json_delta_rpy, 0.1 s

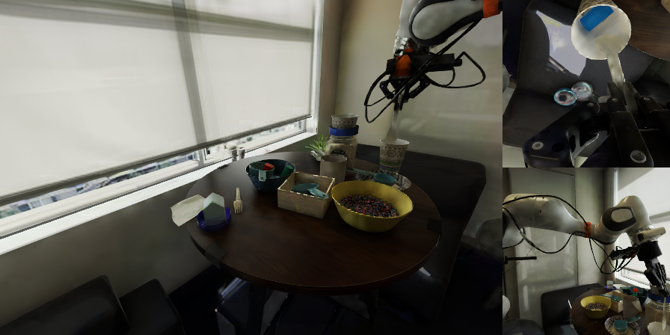R 553 -310 238, 10 -33 -94, 95 30 0, 11. Camera 373 545 350, 69 -62 -38, -69 -72 -8

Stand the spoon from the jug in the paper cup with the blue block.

{"arm": {"position": {"x": 1.8, "y": -1.9, "z": -4.5}, "rotation": {"roll": 0.0, "pitch": 0.0, "yaw": 4.1}, "grip": 0.00}}
